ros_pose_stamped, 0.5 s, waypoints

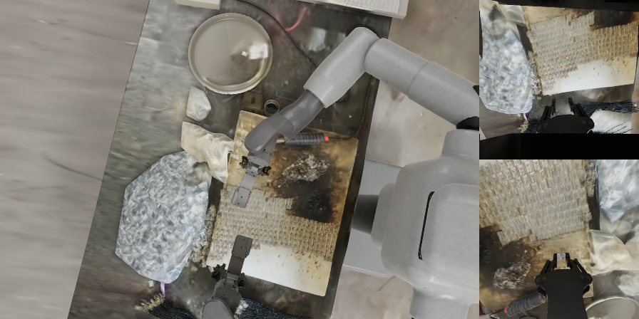R 410 -32 13, 2 18 -98, 99 -12 0, 22. L 405 250 104, -1 -17 -99, -100 7 -1, 32. Camera 432 45 1312, 2 -8 -100, -97 -25 0
right_pose: {position: {x: 0.4095, y: -0.0320, z: 0.0132}, orientation: {x: -0.744, y: -0.662, z: -0.069, w: 0.059}}
right_gripper: {position: 0.0217}
left_pose: {position: {x: 0.4049, y: 0.2504, z: 0.1038}, orientation: {x: 0.680, y: -0.728, z: 0.061, w: 0.060}}
left_gripper: {position: 0.0322}

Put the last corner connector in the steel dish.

right_pose: {position: {x: 0.4099, y: -0.0320, z: 0.0363}, orientation: {x: -0.744, y: -0.662, z: -0.069, w: 0.059}}
right_gripper: {position: 0.0148}
left_pose: {position: {x: 0.4047, y: 0.2504, z: 0.1039}, orientation: {x: 0.680, y: -0.728, z: 0.060, w: 0.061}}
left_gripper: {position: 0.0330}
